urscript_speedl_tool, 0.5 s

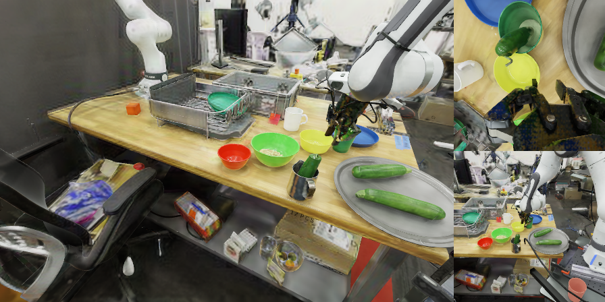R 357 354 633, -5 97 23, 19 24 -95, 36. Camera 444, 1 55 84, 100 -2 0

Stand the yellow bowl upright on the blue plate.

speedl(in_tool([0.000, 0.001, 0.053, 0.01, 0.00, -0.01]), a=5)
rq_move(146)
